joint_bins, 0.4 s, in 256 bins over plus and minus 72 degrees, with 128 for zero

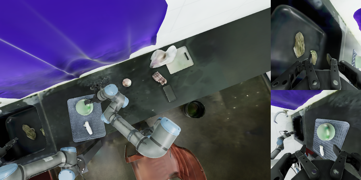R joints -57 -96 -115 -29 127 42, 463 -14 241, 0 71 -70, 0 -70 -71, 88. L joints -17 -118 -101 -72 57 -305, 413 761 48, 43 -45 -79, 26 -77 58, 53. Camera 309 -331 1444, 10 -4 -99, -36 -93 0

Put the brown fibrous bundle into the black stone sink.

done
